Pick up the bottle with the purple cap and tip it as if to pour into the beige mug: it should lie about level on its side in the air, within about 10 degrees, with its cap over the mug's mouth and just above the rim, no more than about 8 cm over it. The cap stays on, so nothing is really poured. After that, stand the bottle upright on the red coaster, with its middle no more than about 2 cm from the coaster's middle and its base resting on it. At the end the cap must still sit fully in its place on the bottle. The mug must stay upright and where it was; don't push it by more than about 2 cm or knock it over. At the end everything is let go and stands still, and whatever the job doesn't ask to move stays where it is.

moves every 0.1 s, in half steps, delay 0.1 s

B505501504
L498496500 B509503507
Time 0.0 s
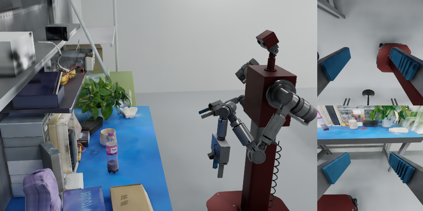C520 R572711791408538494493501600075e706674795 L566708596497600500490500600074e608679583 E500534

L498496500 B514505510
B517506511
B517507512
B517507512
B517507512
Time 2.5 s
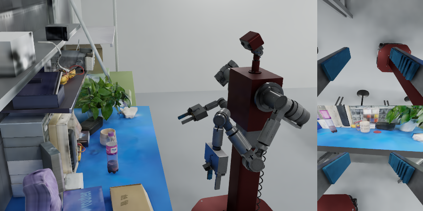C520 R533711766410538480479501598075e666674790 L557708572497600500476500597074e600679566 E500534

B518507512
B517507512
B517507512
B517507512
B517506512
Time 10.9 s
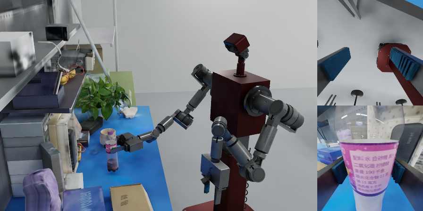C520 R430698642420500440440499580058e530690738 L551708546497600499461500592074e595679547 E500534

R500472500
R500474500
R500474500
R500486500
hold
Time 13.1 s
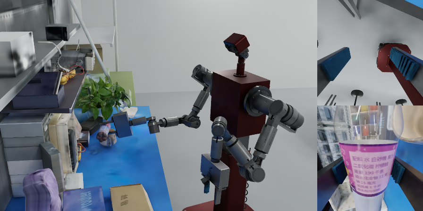C520 R411701709403523501523597500058e542697736 L551708546497600499461500592074e595679547 E500534

R497494507504500501490e497500507
R488476525513500505490e489500523
R479454548528500511490e476500544
R474436567541500516490e468496565
R473426580552500516490e463492582
R475422585561500515490e460484596
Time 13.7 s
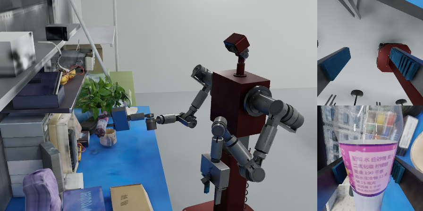C520 R406690720401513504514596525058e537696746 L551708546497600499461500592074e595679547 E500534

R480426583568500514490e461474609
R489436582574500510490e468466614
R494452581577502507490e476458615
R500470582577502502490e483450609
R504488581574504497490e491446604
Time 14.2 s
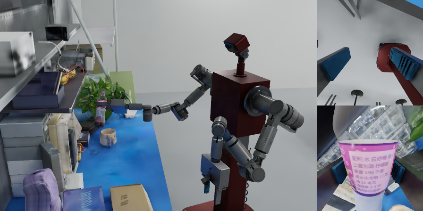C520 R403673741400499507505559580058e528688774 L551708546497600499461500592074e595679547 E500534

R507502580567506494490e498446592
R511510575561506492490e504450577
R511514569550506492490e507456563
R508514555535506492490e507466543
R504508534521504495490e503480525
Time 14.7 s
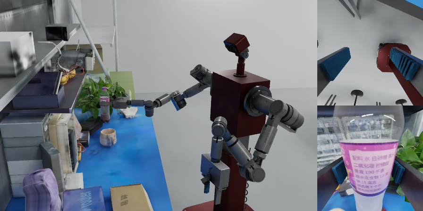C520 R405675760401501511511506599058e528676795 L551708546497600499461500592074e595679546 E500534

R501500513507500498490e503492510
hold
hold
hold
hold
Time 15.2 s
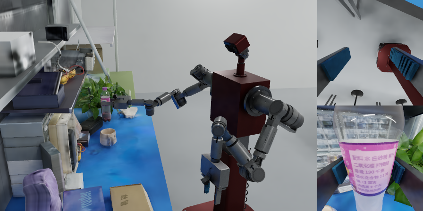C520 R406676763401501512512500599058e529674798 L551708546497600499461500592074e595679546 E500534

hold
R500514500e500504496
R497546501500502500490e501512487
R498578499e501520481
R501594496e504522478
R505586493e504520480
R507556494502498501490e503514486
